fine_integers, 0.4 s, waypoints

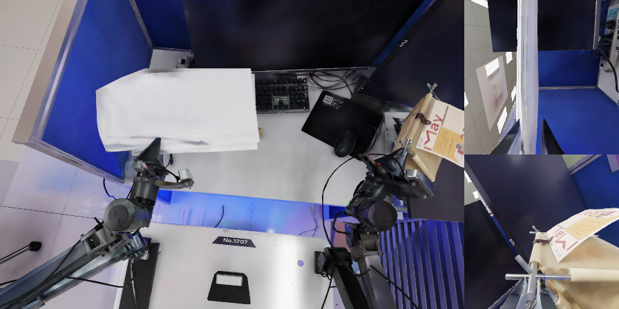R 285 -389 330, 81 -57 16, -45 -76 -46, 8. L 259 200 337, 100 -10 -1, -1 2 -100, 19. Camera 71 13 906, 30 1 -96, 8 -100 1
28464,-38887,32963,16864,-10328,23070,768,25911,20008,33715,-11542,13009,-12604,1881

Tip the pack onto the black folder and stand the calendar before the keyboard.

28673,-39432,32851,16760,-10060,22487,0,25857,19984,33706,-11471,13003,-12629,51
